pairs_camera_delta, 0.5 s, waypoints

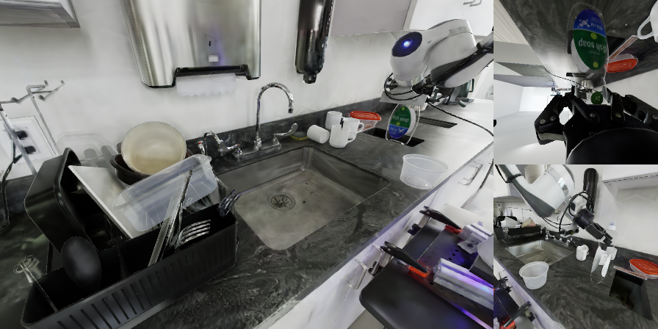R 683 -283 818, 66 18 73, -65 -35 68, 63. Camera 393, -2 -87 -49

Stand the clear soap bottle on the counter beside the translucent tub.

position x=+8 y=+45 z=-94 rotation rx=+1.8 ry=+2.7 rz=+1.1 grip=-40
